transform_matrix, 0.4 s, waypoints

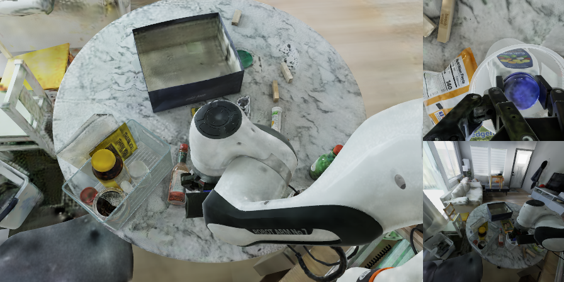R 420 136 136, 1 0 -100, 57 82 1, 40. Camera 255 295 848, 33 -31 -89, -64 -77 3
matrix: -0.821 0.571 0.008 0.420 0.571 0.821 0.003 0.136 -0.005 0.007 -1.000 0.136; gripper: 0.040

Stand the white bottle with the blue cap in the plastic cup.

matrix: -0.821 0.571 0.002 0.420 0.571 0.821 0.009 0.136 0.004 0.008 -1.000 0.135; gripper: 0.052
